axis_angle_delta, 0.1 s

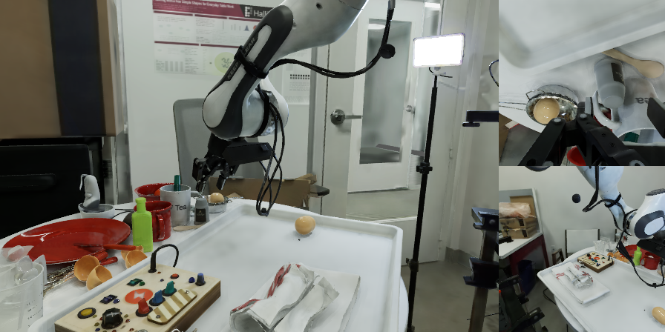R 781 -259 109, 40 -18 -90, 41 91 0, 60. Camera 351 487 328, 38 -90 -18, -92 -39 1

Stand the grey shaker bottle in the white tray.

position: 0.3 0.0 -0.2; rotation: -0.98 -0.15 -0.10 0.3; gripper: 6.0
